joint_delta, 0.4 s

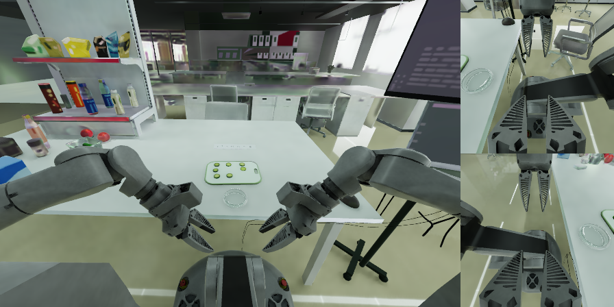R joints -78 -70 -16 -138 23 -46 63, 79 -90 66, 0 58 -82, 100 0 0, 54. L joints 76 70 18 -140 -24 47 -61, 77 83 67, 0 -57 -82, -100 -1 0, 53. Base. Camera -240 26 557, 86 -1 -50, -1 -100 1

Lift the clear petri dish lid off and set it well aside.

R500500500500500500500499 L500500500500500500500501 B520500500
